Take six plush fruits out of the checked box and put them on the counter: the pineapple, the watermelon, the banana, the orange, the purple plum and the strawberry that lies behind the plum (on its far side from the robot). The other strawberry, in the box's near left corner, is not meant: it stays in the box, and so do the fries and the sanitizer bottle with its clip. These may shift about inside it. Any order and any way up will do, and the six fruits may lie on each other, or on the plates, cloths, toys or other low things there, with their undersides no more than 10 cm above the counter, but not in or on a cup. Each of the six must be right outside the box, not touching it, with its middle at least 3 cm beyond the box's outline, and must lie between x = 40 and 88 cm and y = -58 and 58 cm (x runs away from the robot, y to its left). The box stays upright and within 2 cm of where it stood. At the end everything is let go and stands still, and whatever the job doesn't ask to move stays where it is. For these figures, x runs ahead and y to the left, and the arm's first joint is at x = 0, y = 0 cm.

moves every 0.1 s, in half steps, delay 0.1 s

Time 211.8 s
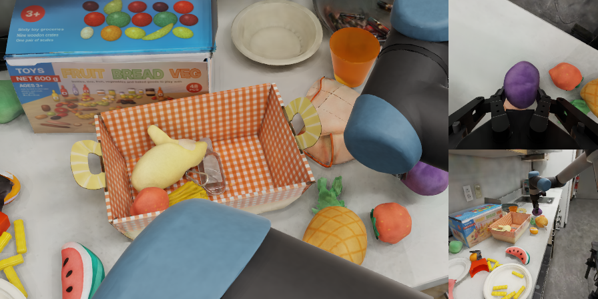C555 R563679371520598505433517428052

R501514502501500502524
R501508502501500502524
R501502502500500500524
R500500500500500500517
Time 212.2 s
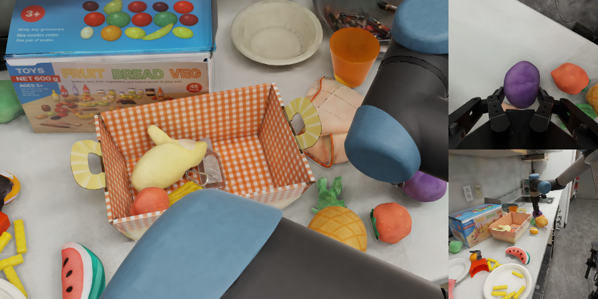C555 R563681371519598505433517428073

hold
hold
hold
hold
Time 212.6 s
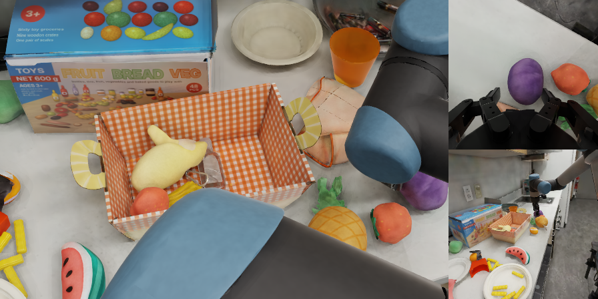C555 R563682371519598505433517428076

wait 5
R496480502
R494462501
R477418499500504500500
R460390497501508502500
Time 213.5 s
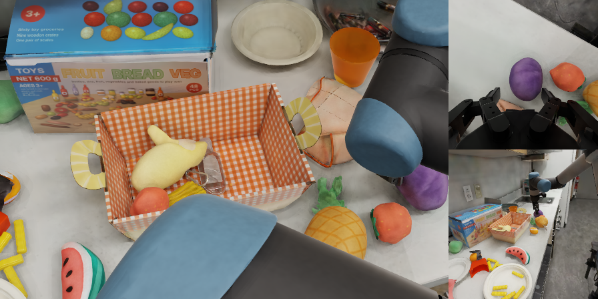C555 R562676371519598505433516428076

R422374495506528503500
R394384494510544506500
R362412494513564511500
R349434496514570513500
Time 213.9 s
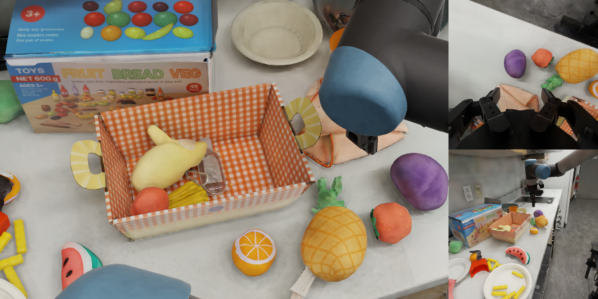C555 R545655370517598505417517446076

R338466496515578515500
R333482496517582514500
R332502497517584514500
R333512496517584514500
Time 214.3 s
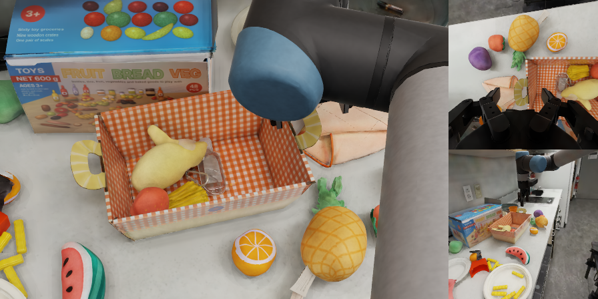C555 R519650369512599508402513488076

R333524496515578515500
R337532494515574515500
R349540496511560512500
R363544496509550509500
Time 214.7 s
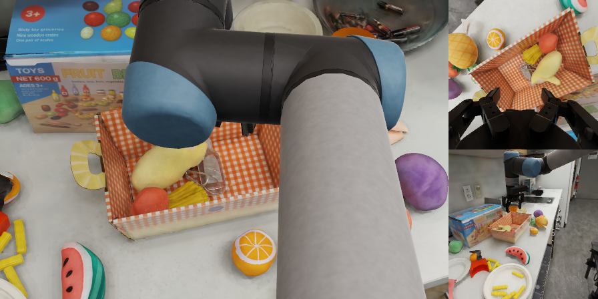C555 R486655369508599513409502541076

R403540499505530504500
R436532496504520503500
R477520499501506502500
R490512499
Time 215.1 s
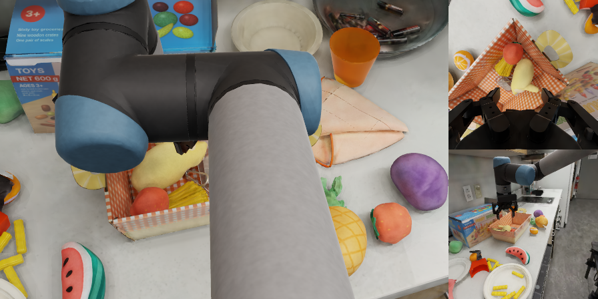C555 R472660368508599515416498554076

R500508500
R500508500
R500508500
R500504500
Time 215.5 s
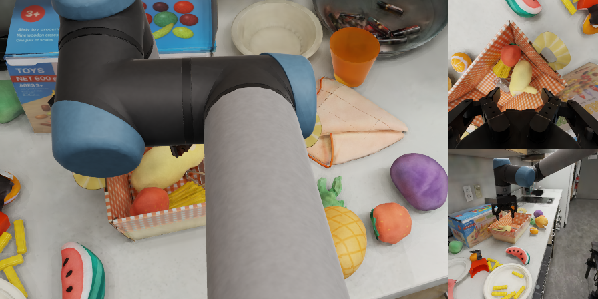C555 R472660368507599515416498554076

hold
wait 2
R502520504
R505540504498498501500
R507574508
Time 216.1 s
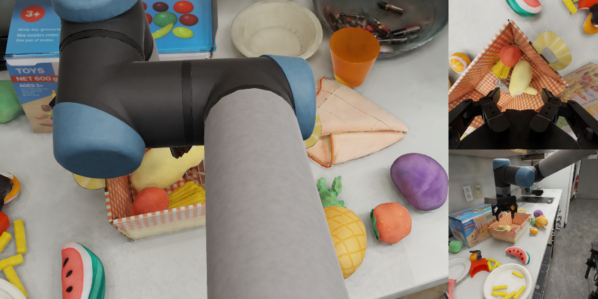C555 R472664369507599515416498554076

R509592511497496504500
R507588512
R506568511
R503540505
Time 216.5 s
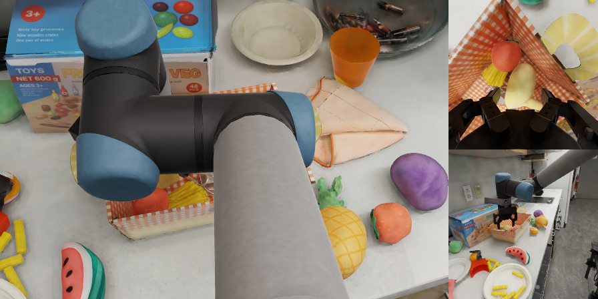C555 R473678371505599514415497552076

R505528504
R504512503500500500488
R503508501500500500488
R502500499500500500460
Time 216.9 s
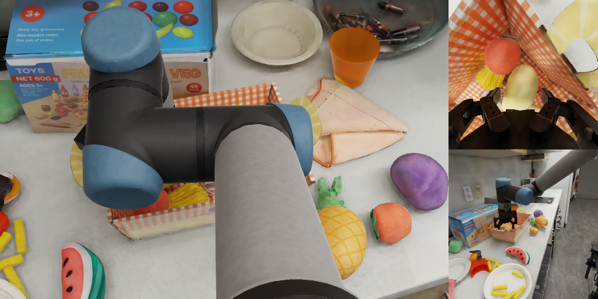C555 R474681371505599514415497552070

R502496499500500500460
R502496499500500500460
R503496501500500500460
R503496501500500500460
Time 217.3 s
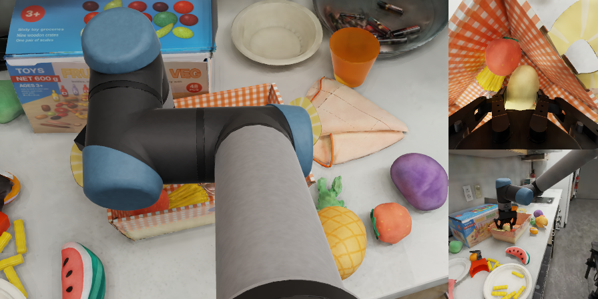C555 R474682371505599514415497552048

R503494501500500500460
R501496502
R501496502
hold
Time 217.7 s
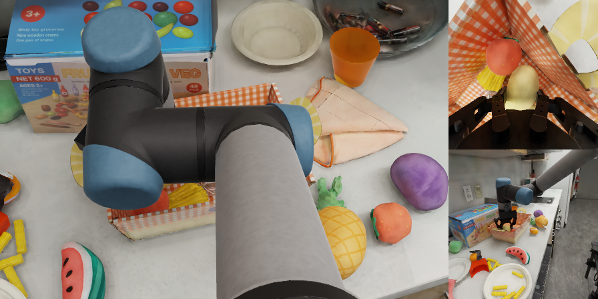C555 R474681371505599514415497552048

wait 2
R500482500
R500466500
R502424495
R502394492501500497490
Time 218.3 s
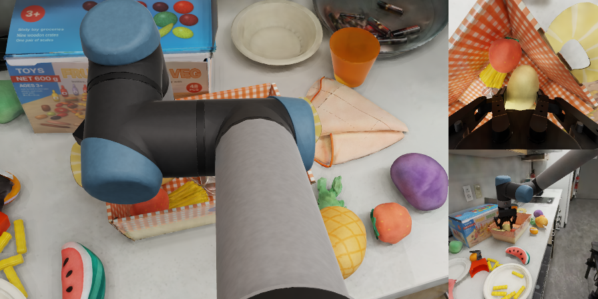C555 R474676371505599513415498552048

R508376457500500496490
R513382424498500492490
R518414380497500490490
R523438364496500489490
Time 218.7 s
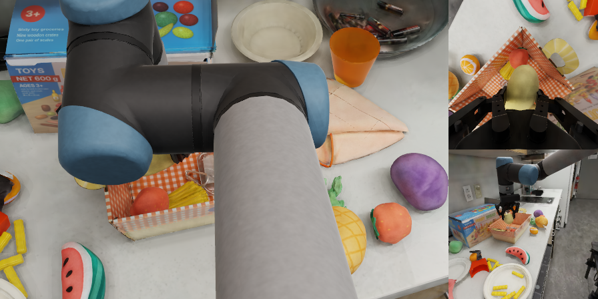C555 R476655359509599512415501552048

R524480350496500489490
R523500348496498489490
R519556373496498489490
R514592401497498490490
